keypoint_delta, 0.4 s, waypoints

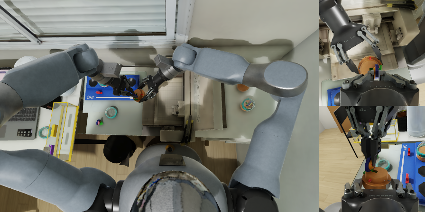R -137 840 242, -71 60 -38, -27 27 93, 64. L -156 797 236, 39 91 -14, -22 -5 -97, 11. Camera 1002, -4 97 22, 100 5 0

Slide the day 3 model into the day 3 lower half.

R501500498487511542510489467 L502501509504499511499498490
